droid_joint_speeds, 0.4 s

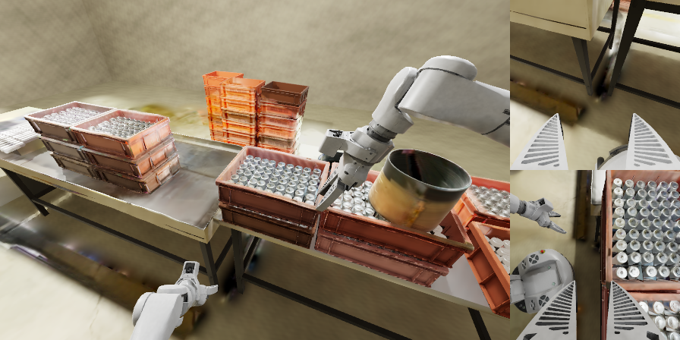R joints 19 -64 -60 -125 20 -78 70, 499 -173 374, 14 28 -95, 94 -35 4, 56. L joints 67 1 0 -101 0 53 1, 441 242 -48, 50 2 -86, 0 -100 -3, 119. Base. Camera 57 27 799, 81 0 -59, 0 -100 0

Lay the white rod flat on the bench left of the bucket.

[0.00, 0.00, 0.00, 0.00, 0.00, 0.00, 0.00, 0.54, 0.00, 0.00, 0.00, 0.00, 0.00, 0.00, 0.00, 0.01, 0.049, -0.016, 0.082]
